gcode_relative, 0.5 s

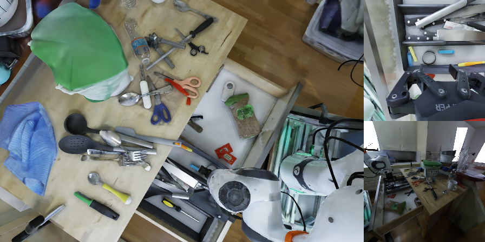R 350 105 -59, -1 0 -100, 95 -30 -1, 68. Camera 497 25 754, 3 -12 -99, -97 -26 0

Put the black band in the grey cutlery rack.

G91 G1 X12.1 Y-2.9 Z63.1 A0.1 B-0.2 C0.2 S67.6
